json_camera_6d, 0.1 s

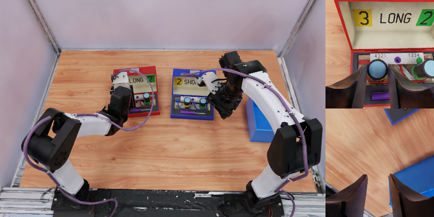R 228 12 915, -18 38 91, 59 -70 41, 35. L -151 -50 1046, -2 -57 82, 100 -7 -3, 29. Camera 942, -2 -53 -85
{"right": {"position": [0.228, 0.012, 0.915], "rotation": [-0.789, -0.607, 0.098, 0.587, -0.697, 0.412], "gripper": 0.035}, "left": {"position": [-0.151, -0.050, 1.046], "rotation": [-0.076, -0.821, -0.566, 0.997, -0.075, -0.025], "gripper": 0.029}}

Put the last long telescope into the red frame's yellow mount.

{"right": {"position": [0.228, 0.012, 0.915], "rotation": [-0.790, -0.606, 0.097, 0.586, -0.698, 0.412], "gripper": 0.035}, "left": {"position": [-0.144, -0.051, 1.040], "rotation": [0.077, -0.798, -0.598, 0.963, 0.216, -0.164], "gripper": 0.018}}
